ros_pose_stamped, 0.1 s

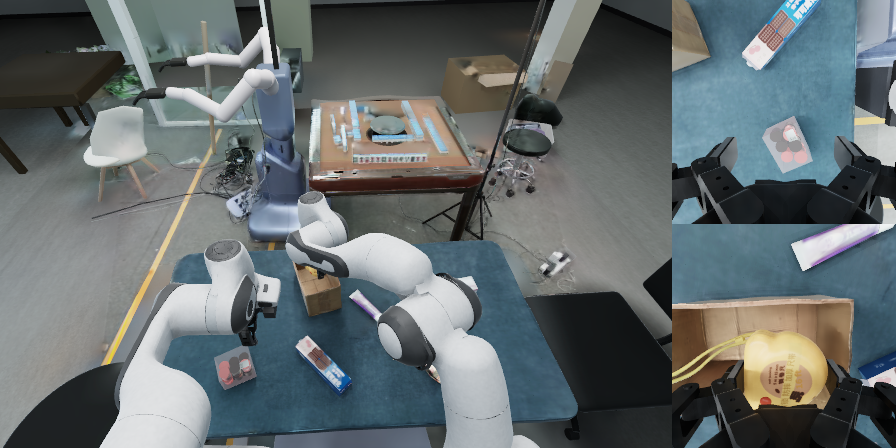R 617 114 198, -1 0 -100, -95 -31 1, 67. L 332 256 323, 2 -1 -100, -100 -1 -2, 85. Camera -87 25 1148, 70 2 -72, 2 -100 -1
right_pose: {position: {x: 0.6172, y: 0.1135, z: 0.1979}, orientation: {x: 0.810, y: -0.586, z: -0.003, w: 0.005}}
right_gripper: {position: 0.0673}
left_pose: {position: {x: 0.3318, y: 0.2560, z: 0.3229}, orientation: {x: -0.710, y: 0.704, z: -0.010, w: 0.004}}
left_gripper: {position: 0.0849}

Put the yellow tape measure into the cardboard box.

right_pose: {position: {x: 0.6216, y: 0.1193, z: 0.2007}, orientation: {x: 0.818, y: -0.576, z: -0.003, w: 0.005}}
right_gripper: {position: 0.0274}
